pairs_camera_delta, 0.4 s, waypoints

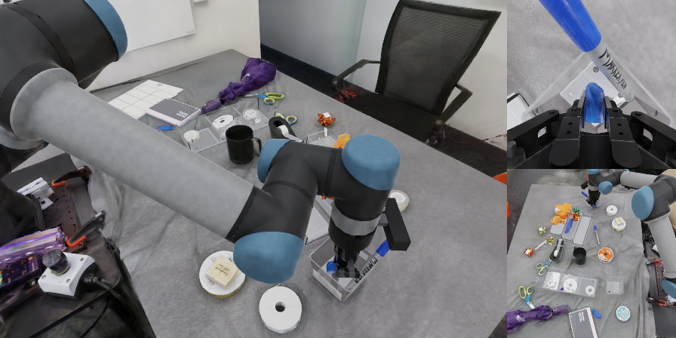R 177 194 593, 5 73 68, -8 68 -73, 19. Camera 604, -6 -73 -68

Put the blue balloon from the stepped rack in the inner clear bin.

position x=-1 y=+2 z=+3 rotation rx=+0.0 ry=-0.1 rz=+0.0 grip=-19
